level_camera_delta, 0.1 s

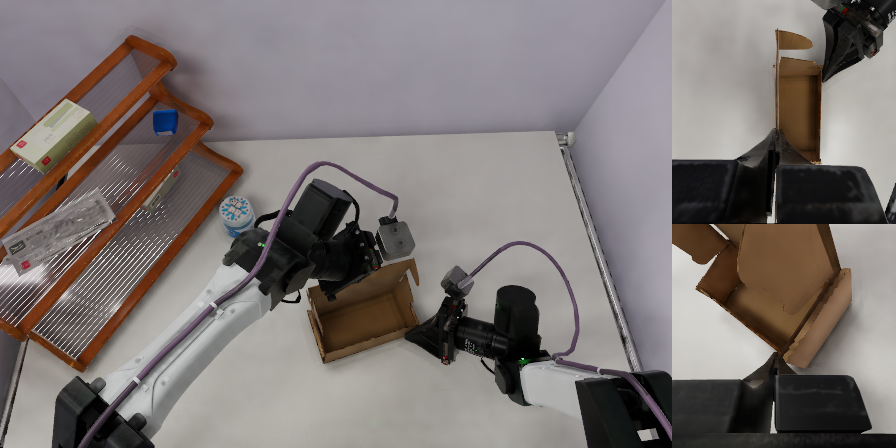R 146 883 238, -86 35 37, 50 43 75, 0. L 45 735 291, 66 72 21, 30 1 -96, 2. Camera 918, 1 89 46, 100 -1 0

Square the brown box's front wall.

R500500500500500500500 L501502493505500502498
